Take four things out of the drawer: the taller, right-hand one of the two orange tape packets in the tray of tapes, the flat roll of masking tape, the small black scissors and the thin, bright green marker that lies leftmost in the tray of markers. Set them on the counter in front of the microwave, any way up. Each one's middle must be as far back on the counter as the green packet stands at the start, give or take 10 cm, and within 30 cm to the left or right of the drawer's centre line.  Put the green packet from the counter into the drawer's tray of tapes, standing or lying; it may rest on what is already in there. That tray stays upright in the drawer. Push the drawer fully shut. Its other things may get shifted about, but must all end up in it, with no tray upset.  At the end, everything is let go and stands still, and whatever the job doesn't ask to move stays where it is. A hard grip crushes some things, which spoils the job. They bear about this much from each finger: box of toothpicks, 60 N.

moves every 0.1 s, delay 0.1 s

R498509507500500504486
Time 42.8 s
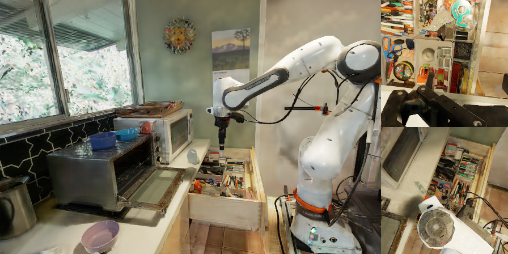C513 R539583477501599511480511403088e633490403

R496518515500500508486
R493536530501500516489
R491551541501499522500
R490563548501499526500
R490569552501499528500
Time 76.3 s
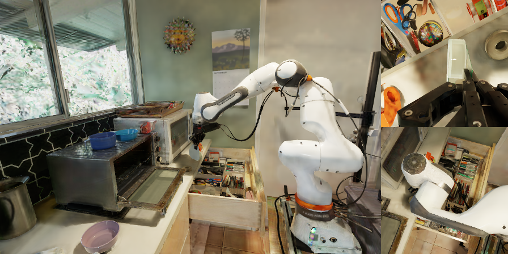C513 R507599523486598514431500428003e613500451

R556503477500469501497
R563514474501465501497
R562526472501465502497
R542548474500472503497
R523563477500478504497
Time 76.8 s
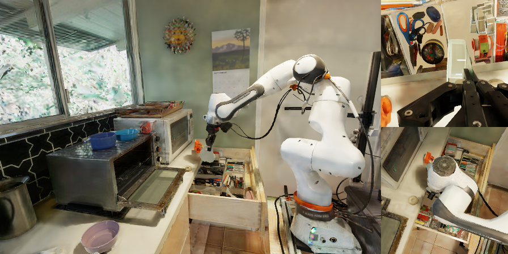C513 R530604517484598507463501407003e627499447

R503577481500486504497
R491585485500491503497
R485585490500495502497
R483581493
R485565497
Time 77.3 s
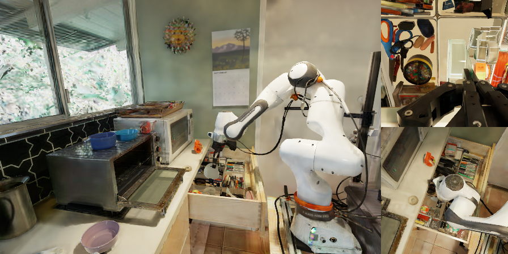C513 R532630512481598504475499403003e628505455

R487551501
R489538506
R490532510
R491530510503501501497
R490530509
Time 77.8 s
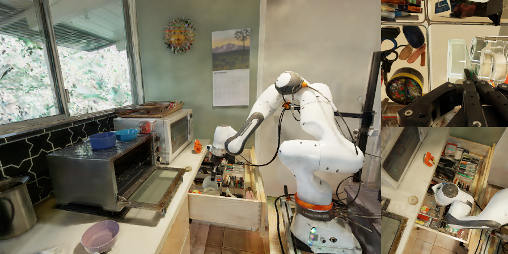C513 R530648510481598503476498403003e621512466

R490528508
R490526508
R491518508
R492511508
R493505508502501502525
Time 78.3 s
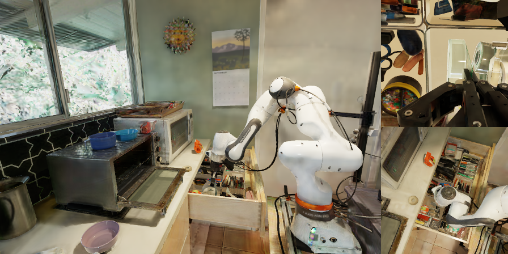C513 R528657510482598503476498403003e618517471

R494502509502501502525
R495501509503501502523
R496502506502501501513
R497502503
R498502501
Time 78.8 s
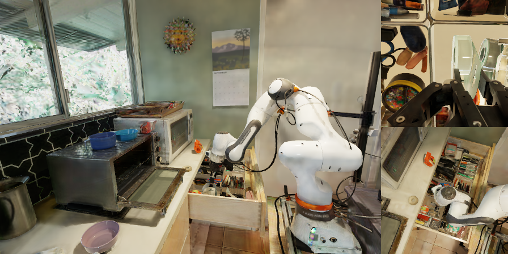C513 R527657512480598505475500403028e617518472

hold
hold
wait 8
R503488499
R505477498
R509465501499504500500
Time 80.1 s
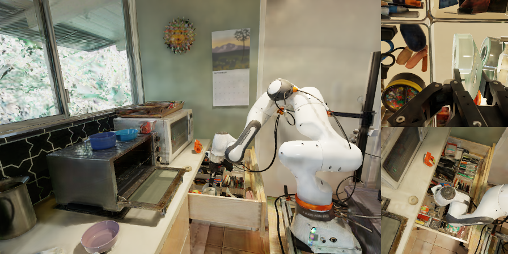C513 R527657513480598505475500403028e617518472

R515458502498507499500
R521467511496517497500
R524478518494526495500
R523491527491537494514
R519498535489545495514
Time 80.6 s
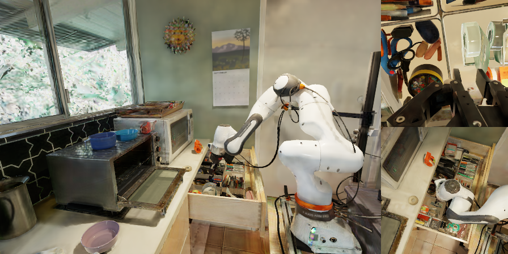C513 R530646521478597507452495413031e621514468

R517502543488550495511
R515504547488552496500
R510508548488552496500
R507513548488552497500
R501527543488544498500e483534527
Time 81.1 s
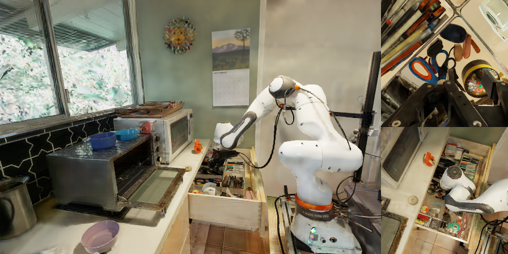C513 R536647537485599508411490455042e617516470

R497540538489537499500e483543531
R491547527491524499500
R486550519493514500500
R481540513495507499500
R478529512497504499500
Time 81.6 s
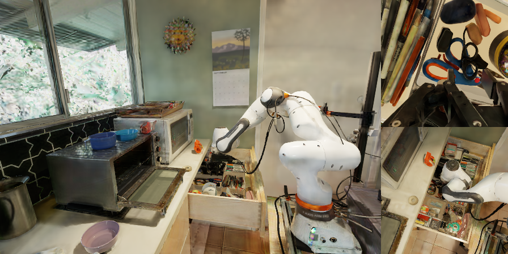C513 R536661549487599504401487491042e612528478

R483514511
R490504509
R497498506
R501495504
R502495503499500497500
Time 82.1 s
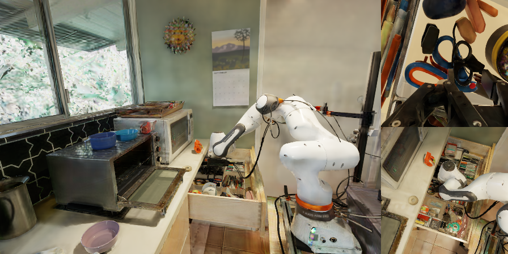C513 R531667552486599503401486494042e608536482

R500496501
R499497499
R498498498
R499499498
R500499498
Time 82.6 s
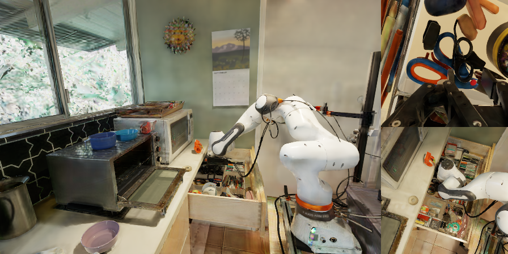C513 R531666552489599503401489494042e607536482

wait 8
R501503499
R501507499
R500511498500499500500
R500516498
R500519498500498500500
R500521499
R499518501e502515506
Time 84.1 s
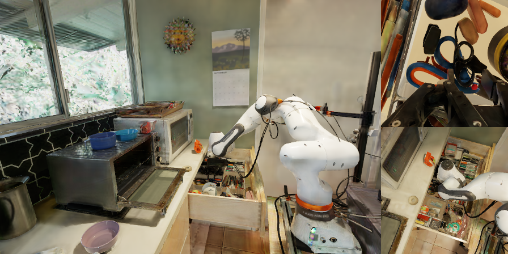C513 R531669551489599501401489494042e607537482

R498513503e502513505
R497510505
R496507506
R496506506501499502460
R496505505501499502460
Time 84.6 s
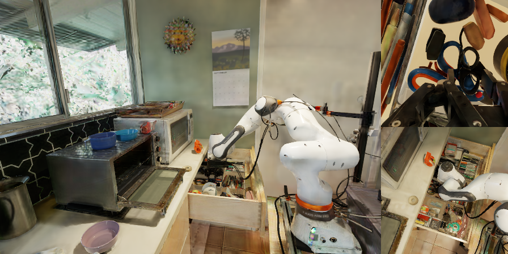C513 R532671550490599502401490492038e607538483

R495505504501500502462
R496505503500500502471
R497505502500500502472
R498505501500500502472
R499505501
